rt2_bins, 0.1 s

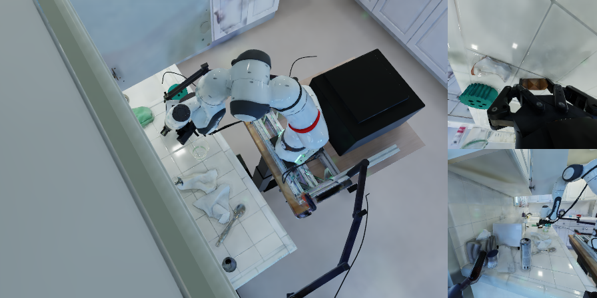R 467 -374 12, 14 -38 -91, 89 46 -5, 64. Camera 523 327 1351, -17 -33 -93, -89 46 0

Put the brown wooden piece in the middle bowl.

0 127 131 137 128 128 129 71
